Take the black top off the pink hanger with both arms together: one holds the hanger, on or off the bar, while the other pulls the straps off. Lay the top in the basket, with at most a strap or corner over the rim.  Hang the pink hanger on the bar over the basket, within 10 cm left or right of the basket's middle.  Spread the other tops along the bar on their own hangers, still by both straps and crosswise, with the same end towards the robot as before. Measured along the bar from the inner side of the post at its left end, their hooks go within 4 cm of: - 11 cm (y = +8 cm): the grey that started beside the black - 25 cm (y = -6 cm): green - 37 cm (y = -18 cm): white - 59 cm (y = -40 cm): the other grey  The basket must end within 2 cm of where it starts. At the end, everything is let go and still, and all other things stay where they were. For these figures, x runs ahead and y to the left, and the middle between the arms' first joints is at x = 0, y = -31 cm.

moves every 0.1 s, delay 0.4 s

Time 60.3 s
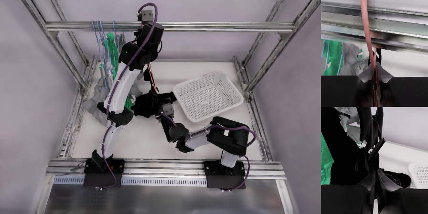C560 R500689364467482593594493532004 L484636409481531593598505519003

R497479496505497509497 L506500501501501497498
R497483496504496508497 L507501500501502497498
R497485497503496507497 L507501500501502497498
R497487497503497507497 L507500500501502497498
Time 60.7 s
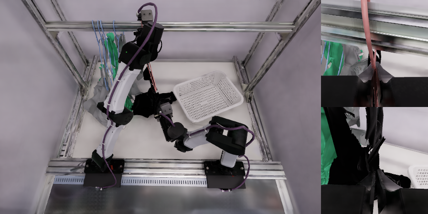C560 R499687364468481593595493531004 L484635409480531593598504520003

R498488497503497506497 L507500500500502497498
R499489498502498506497 L507501500500502496498
R500490498502498505497 L508501500500502496498
R500491498502499505497 L508501500500502496498
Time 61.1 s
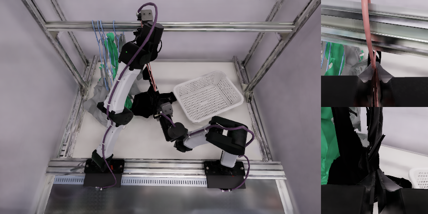C560 R498685364468478592595495532004 L483635409479530593598505520003

R500492499502499505497 L508501500500502496498
R501492499501499504497 L508501500500502496498
R501492499501499504497 L508501500500502496498
R501493499501499504497 L508501500500502496498
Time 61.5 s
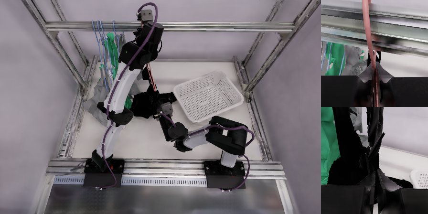C560 R498685364467477591594495533004 L483635409479530593598506520003

R501493499501500504497 L508501500500502496498
R502494499501500504497 L508501500500502496498
R502494499501500504497 L508501500500502496498
R502494499501500504497 L509500501501502496498
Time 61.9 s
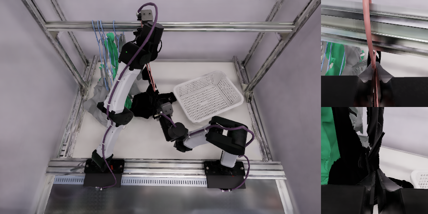C560 R498684364466476591594496534004 L483635409479530593598506520003

R502494499501500504497 L509499502501502496498
R502494499501500504497 L510497503502502496498
R502494500501500503497 L511495505503502496498
R502495499501500503497 L512494507504501496498
R502495500 L513493508505501496498
R502496500 L513493509507501496498
R502497500 L513494509508501496498
R502497500 L511495508509501496498
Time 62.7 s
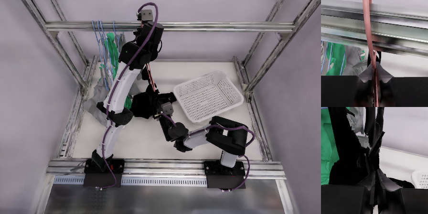C560 R497684364466476591594497534004 L483635409479530593598506520003

R501498500 L510499507509500496498
R501498500 L508502506510500495498
L507505504511500495498
L505507503511501495498
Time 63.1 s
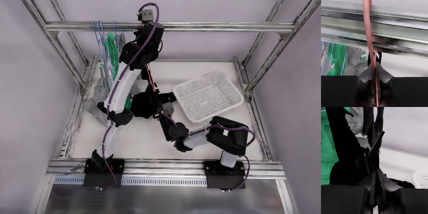C560 R497683364466475591594498534004 L483635410477529593597507521003

L505509502511501495498
L504510501511502495498
L505510501511502495498
L505510501511502495498
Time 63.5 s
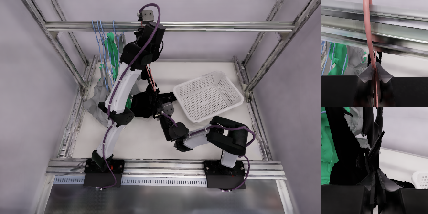C560 R498683364466475591594498534004 L483635410475528593597508523003

L505510501511502495498
L505510501511502495498
L505510501511503495498
L505510501511503495498
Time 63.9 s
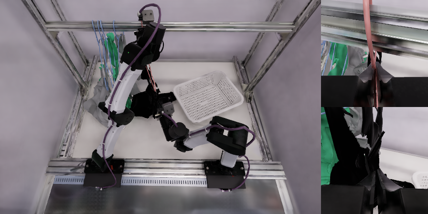C560 R498682364466475591594499534004 L483635410475528593597508524003

L505510501511503495498
L505510501511503495498
L505510501511503495498
L505510501511503495498
L505510501511503495498
L505510501511503495498
R501502500 L505510501511503494498
R500502500 L505510501510503495498
R500503500 L505510501510503494498
R500503500 L505510501510503494498
R500503500 L505510501510503495498
R500503500 L505510501510503494498
R500503500 L505510500510503494498
R500503500 L505510500510503494498
R500503500 L505510500510503495498
R500503500 L505510500510503494498
R500503500 L505510500510503494498
R500503500 L506510500510503494498
R500503500 L505510500510503494498
R500503501 L505510500510503494498
R498504507 L512499506503501494498
R495505514 L511499506503501494498
R493506520500501499497 L511500506503501494498
R490508525 L512500506503502494498
R490509528500501498497 L512499505503502494518
R489510527 L513498502502503494518
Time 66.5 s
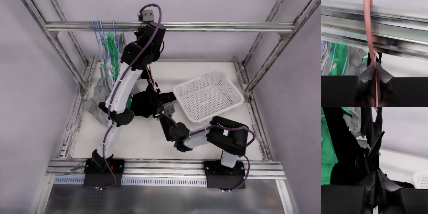C560 R498682364467474591594500534004 L482635410473527593596509525003

R489510528500500498497 L511496499502503494537
R491507529 L505494494501503497523
R492506529500501500497 L501492491500502498536
R496506527 L499491491500501500521
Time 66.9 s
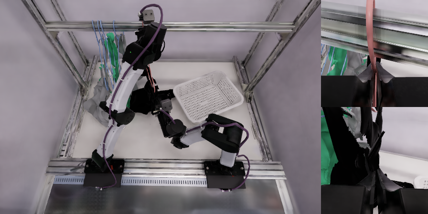C560 R495683369468473591594499533004 L483636412473526593596507527012

R497507524499502499497 L498493491500501500515
R499507519 L497492494
R500506519499503499497 L496492495
R501507519499503499497 L498500497
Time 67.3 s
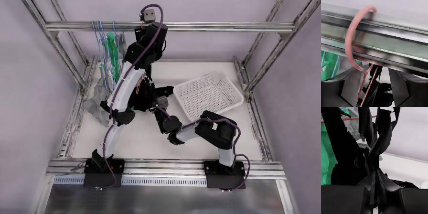C560 R491684374467471590594499534004 L486637414475526593597502525054

R501507520499503499497 L499506499497500503500
R502507521498503499497 L500506499497500503500
R502506521498503499497 L500505499498500503500
R503506518498503499497 L498498498
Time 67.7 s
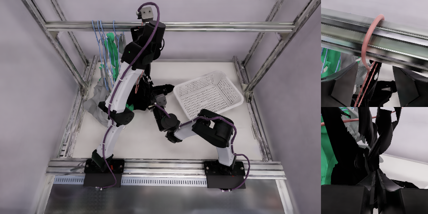C560 R489684377467470590594499534004 L485633412476524594597499525061

R503507516498503498497 L498492497
R504509513498502498497 L499496499
R504508513498502498497
R504507513498503498497
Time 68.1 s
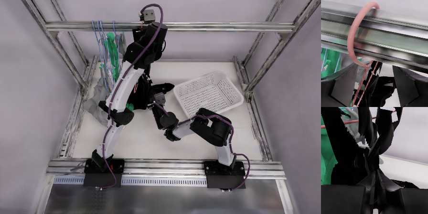C560 R489684379468470590594499534004 L485636413475527593597503525061

R505507513498503498497
R504507511497503498497
R503507507497502498497
R500506503497501498497
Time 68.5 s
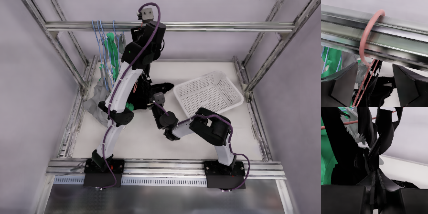C560 R488684380467469589594499534004 L484634412476526594597501525061

R499507501498500497497 L501502500
R499507501498500497497 L501503501
R499508501498500497497 L501503501
R499508501498500496497 L502504502
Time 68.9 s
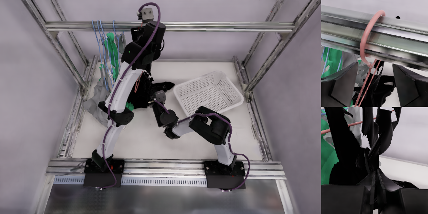C560 R490685382470469590595500532004 L484634412476526594597502524061

R499507501498500497497 L502505502
R500505501498500497497 L502504502
R500503501 L501504502
L501502501
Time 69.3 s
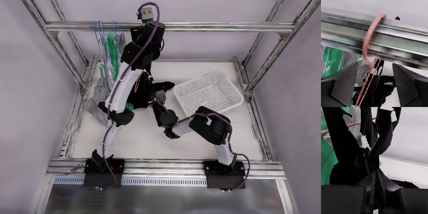C560 R489685383470469590595500532004 L484633412476525594597501524061

hold
R500498499
R500498499
R500498499
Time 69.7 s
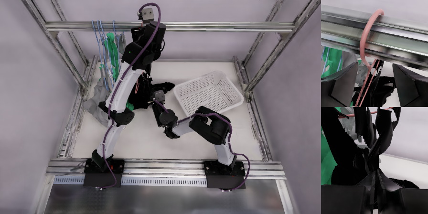C560 R489687383469472591595498532004 L484634412476525594597502525061

R500498499
R500498499 L500497499
R501498499 L499497499
R500498499 L499496499
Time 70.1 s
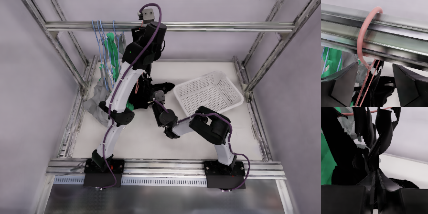C560 R489687383469473591595497532004 L485635412475526593597503525061

R500498499 L499496499
R501498499 L499496499
R501498499 L499496499
R501498499 L500493499
R500498499 L502491498502501499500
R501498500 L504487497503501500500
R501498500 L504478493506502498500
L503475491507502499500
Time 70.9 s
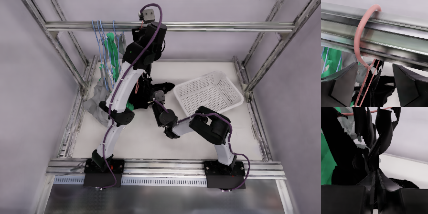C560 R489687383469473591595497532004 L485635412475526593597503525061

L501473489507502499500
R500498499 L500474488507502500500
L500479487507502501500
L502489487505502502500
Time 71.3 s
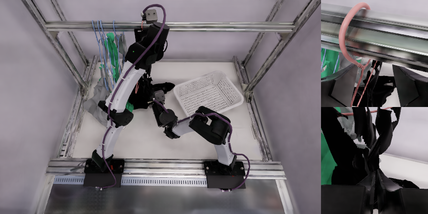C560 R489687383469473591595498532004 L487635413476525594597504523061

L503500488504502504500
L501503485505502504500
L496504482506503504500
L492505479508503503500
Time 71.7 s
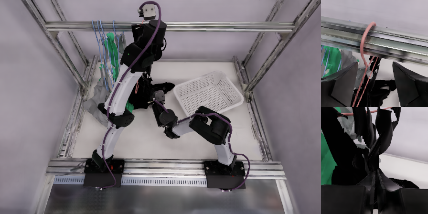C560 R489687383469473591595498532004 L487626408479518596598499522061

L488507476510504502500
L485509471511504502500
L483511466513505501500
L482514461514506501500
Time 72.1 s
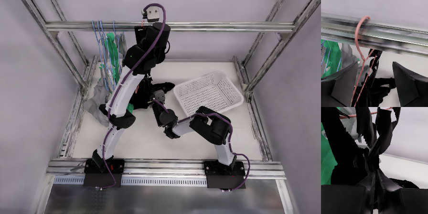C560 R489686383469472591595498532004 L490626405479518596598502521061

L481516457516506500500
L479517454517507500500
L478518452517507500500
L478519452518507499500
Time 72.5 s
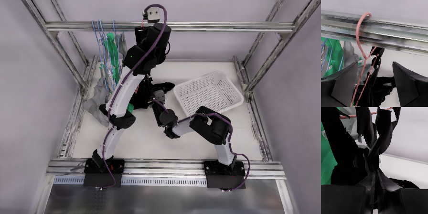C560 R489686383469472591595498532004 L489627405478519596598504522061

L478518452518507499500
L478518452518507499500
L479518451518507499500
L479519451517507499500
L479518451518507499500
L479518451518507499500
L479518451518507499500
L479519451518507499500
L479519451518507499500
L479519451518507499500
L479519451518507499500
L479519451517507499500
L479519451517507499500
L479519451518507499500
L479519451518507499500
L479519451518507499500
L479519451518507499500
L479519451518507499500
L479519451518507499500
L479519451518507499500
L479519451518507499500
L479519451518507499500
L479519451518507499500
L479519451517507499500
L479519451517507500500
L479519451517507500500
L499495495500500498500
L499494493498500498500
L499496493497500498500
L501504496495500500500
L510525505491500505500
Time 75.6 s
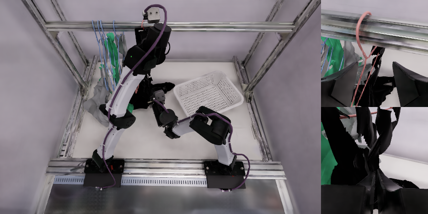C560 R489686383469472591595498532004 L489627405478519596597504522061

L520547515486500511500
L526559514484500514500
L526560514485501514500
L523556512486501513500
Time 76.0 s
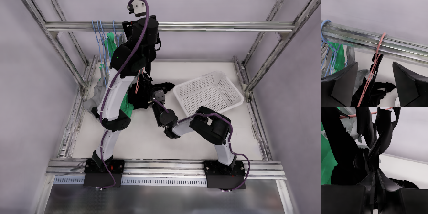C560 R489686383469472591595498532004 L483612399480510597597490521061

L518551511487500513500
L516551512487500514500
L514547511488500513500
L511538508491500510500
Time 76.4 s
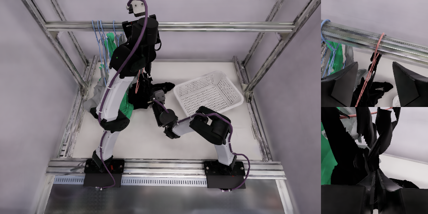C560 R489686383469472591595498532004 L484613398481511597597489521061

L509528506494500507500
L509529507494500507500
L508531507493499508500
L506529506493499508500
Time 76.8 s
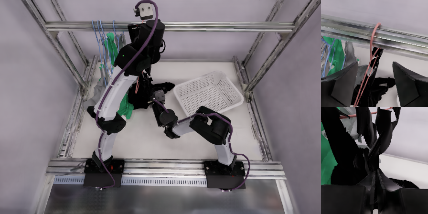C560 R489686383469472591595498532004 L486619400480516597598496521061

L503522504494499507500
L502519503495499506500
L502517503495499505500
L502516503495500505500
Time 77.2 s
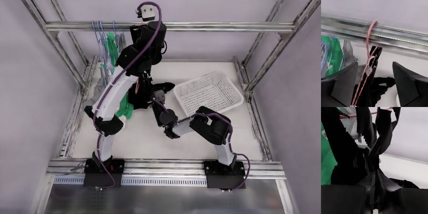C560 R489686383469472591595498532004 L488621401480516597598497520061

L501510501497500503500
L502507502
L502505503
L502504502
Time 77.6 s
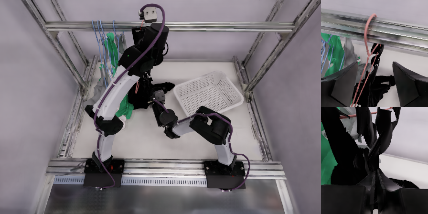C560 R489686383469472591595498532004 L488624401479518596598500521061

L502503502
hold
hold
hold
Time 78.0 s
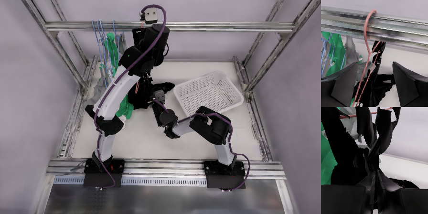C560 R489686383469472591595498532004 L488625401479520596598503521061

L499497500
L499497500
L499497500
hold
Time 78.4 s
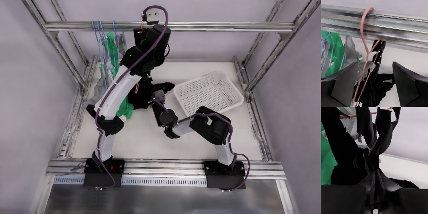C560 R489686383469472591595498532004 L489627401479520596598504521061

hold
hold
hold
L495504499504506500494
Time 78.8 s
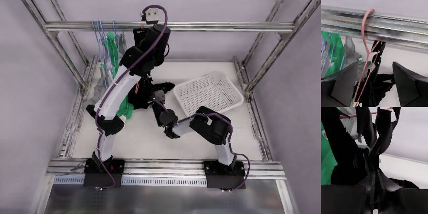C560 R489686383469472591595498532004 L489626401479520596598503521061

L490508497508512500494
L485507494512518499489
L483479495521522491493
L486463504525523487489
L491471509523523489493
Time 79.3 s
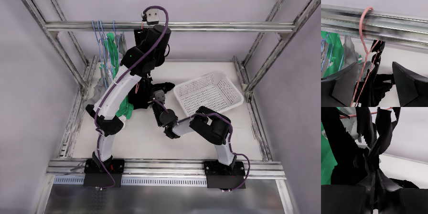C560 R489686383469472591595498532004 L489631401480522595598507519058

L500484519518521493492
L507494524513519497500
L510493519510515498500
L512493517508511499500
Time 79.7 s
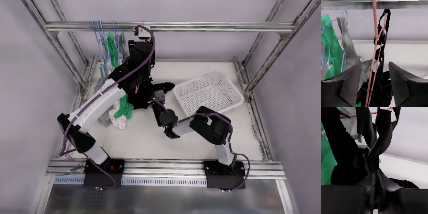C560 R489686383469472591595498532004 L482637399496515599600505504046

L512498517506508500500
L510503518504506501500
L505502515503504501500
L502496512504503500500
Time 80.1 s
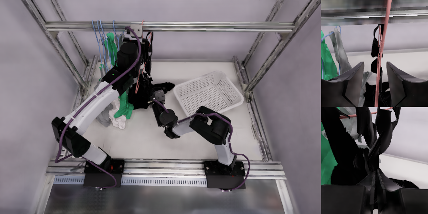C560 R489686383469472591595498532004 L480636405509505599600500491041

L501489509505503500500
L501487510506502499500
L501487511506502499500
L501487511506502499500
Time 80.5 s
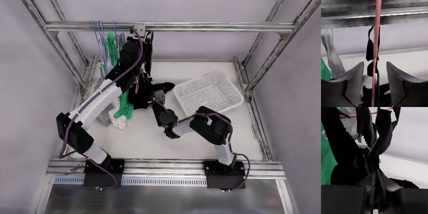C560 R489686383469472591595498532004 L483639410513506599599500487041

L501487510506502499500
L500485507506502499500
L500484505506502499500
L499483503506501499500
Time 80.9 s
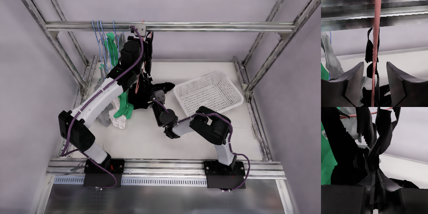C560 R489686383469472591595498532004 L484641412514506599599501486041

L499483503506501499500
L499484502505501499500
L499485502505501500500
L499487502505501500500
